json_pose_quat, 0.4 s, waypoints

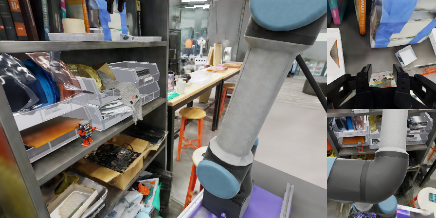R 482 127 886, 55 -13 -83, 10 -97 21, 40. Camera -145 532 769, 63 -68 -38, -73 -68 0
{"arm": {"position": [0.482, 0.127, 0.886], "rotation": [0.089, 0.953, 0.077, 0.279], "gripper": 0.040}}

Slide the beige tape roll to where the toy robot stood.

{"arm": {"position": [0.419, 0.270, 0.882], "rotation": [-0.055, 0.912, 0.124, 0.387]}}
